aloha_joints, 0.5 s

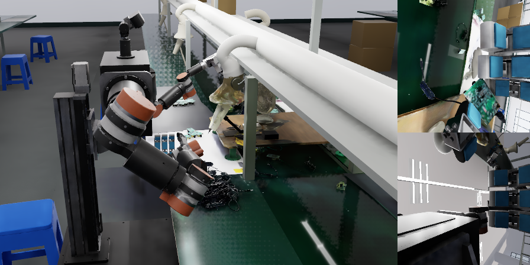R joints 144 -82 -11 100 -150 16 -155, 192 34 167, 9 48 87, 57 -74 35, 35, tips -99 -65 137, -99 -111 135, -74 -129 133, -48 -145 129. L joints -93 -62 -130 96 -116 -23 -103, 577 655 294, 54 -8 -84, 68 63 37, 9, tips -98 72 132, -97 112 134, -53 95 103, -27 108 92. Camera 42 -1768 838, 13 93 -34, 99 -14 0
[-1.627, -1.082, -2.267, 1.673, -2.031, -0.402, -1.805, 0.06, -0.098, 0.072, 0.132, -0.097, 0.112, 0.134, -0.053, 0.095, 0.103, -0.027, 0.108, 0.092, 2.519, -1.426, -0.194, 1.743, -2.621, 0.284, -2.702, 0.25, -0.099, -0.065, 0.137, -0.099, -0.111, 0.135, -0.074, -0.129, 0.133, -0.048, -0.145, 0.129]

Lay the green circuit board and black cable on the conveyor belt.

[-1.674, -1.120, -2.220, 1.670, -1.947, -0.350, -1.815, 0.05, -0.098, 0.072, 0.132, -0.097, 0.112, 0.133, -0.052, 0.095, 0.102, -0.027, 0.108, 0.092, 2.519, -1.426, -0.194, 1.743, -2.621, 0.284, -2.702, 0.27, -0.099, -0.065, 0.136, -0.098, -0.110, 0.135, -0.074, -0.129, 0.133, -0.048, -0.144, 0.129]
